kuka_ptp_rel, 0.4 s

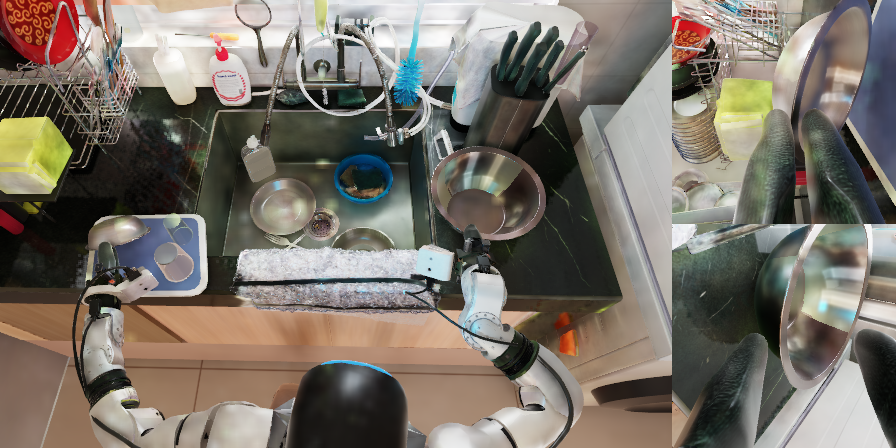R joints -54 -63 41 -29 -35 58 67, 372 -171 146, 81 0 -59, 59 1 81, 43. L joints 13 62 25 34 27 -22 3, 277 510 110, 92 38 -11, -9 -5 -99, 6. Camera -5 -6 862, 47 10 -88, 15 -99 -3

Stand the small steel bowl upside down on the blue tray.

R: PTP_REL {A1 0.13, A2 -0.46, A3 -0.52, A4 0.30, A5 0.74, A6 -0.53, A7 0.17}
R: GRIP(43.5)
L: PTP_REL {A1 -0.16, A2 -0.14, A3 -0.28, A4 0.18, A5 0.15, A6 -0.01, A7 0.25}
L: GRIP(0.0)
